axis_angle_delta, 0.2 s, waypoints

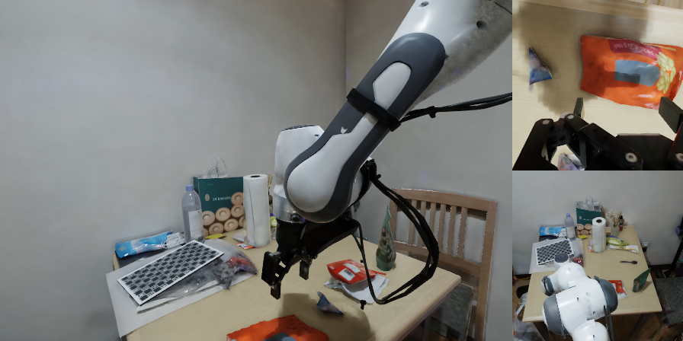R 540 128 138, 10 0 -99, -10 100 -1, 88. Camera 170 464 474, 81 -57 -15, -58 -81 -5

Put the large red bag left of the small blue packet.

position: 0.3 0.1 -0.2; rotation: 0.43 0.83 0.36 0.5
